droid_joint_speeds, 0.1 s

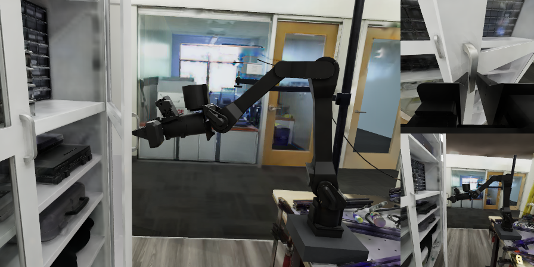R joints -13 98 53 33 -9 -2, 498 -89 196, 98 -6 -21, -7 -100 -1, 10. Camera 296 585 353, 4 -98 -21, -100 -5 5

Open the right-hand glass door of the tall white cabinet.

[-0.53, -0.52, -0.51, -0.04, -0.48, -0.10, 1.00]
